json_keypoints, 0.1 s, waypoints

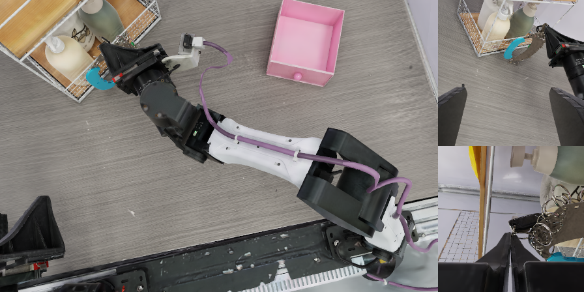R 454 155 211, 95 31 -2, 3 -15 -99, 3. L 185 292 309, 99 4 -14, 10 -89 44, 85. Camera 149 21 745, 16 -4 -99, -21 -98 1
{"right": {"points": [340.0, 118.6, 213.6, 453.9, 157.0, 222.5, 454.5, 153.6, 199.7]}, "left": {"points": [66.4, 287.2, 325.8, 190.4, 245.5, 331.4, 179.7, 339.1, 285.8]}}

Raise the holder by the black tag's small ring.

{"right": {"points": [340.2, 117.8, 213.8, 453.9, 156.8, 220.9, 454.5, 153.7, 201.2]}, "left": {"points": [66.4, 287.2, 326.0, 190.3, 245.6, 331.7, 179.7, 339.1, 286.1]}}
